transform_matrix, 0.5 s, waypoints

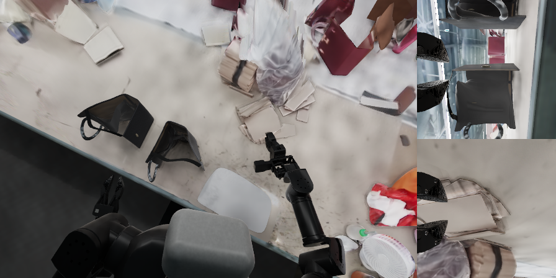R 620 -93 52, 68 48 -56, 45 33 83, 29. L 119 439 152, 97 25 0, -25 97 0, 27. Camera 159 17 1117, 29 13 -95, 43 -91 0
right matrix: -0.585 0.449 0.675 0.620 0.811 0.330 0.483 -0.093 -0.005 0.830 -0.557 0.052; gripper: 0.029
left matrix: 0.004 -0.252 0.968 0.119 -0.003 0.968 0.252 0.439 -1.000 -0.004 0.003 0.152; gripper: 0.027

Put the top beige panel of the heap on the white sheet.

right matrix: -0.579 0.460 0.673 0.625 0.815 0.319 0.483 -0.100 0.007 0.829 -0.560 0.023; gripper: 0.028
left matrix: 0.004 -0.251 0.968 0.119 -0.001 0.968 0.251 0.439 -1.000 -0.002 0.003 0.152; gripper: 0.028
